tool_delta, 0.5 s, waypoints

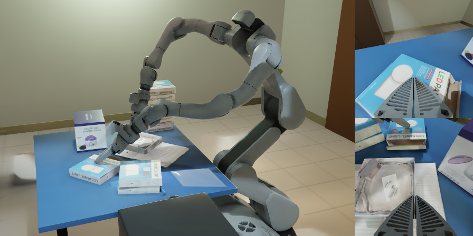R -236 802 1961, -24 87 -44, -87 1 50, 2. L -374 819 1654, -75 66 -1, -1 1 100, 0. Camera 872, 0 34 94, 100 0 0

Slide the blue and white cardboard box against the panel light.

R500499501500500500498 L494512499499499499500
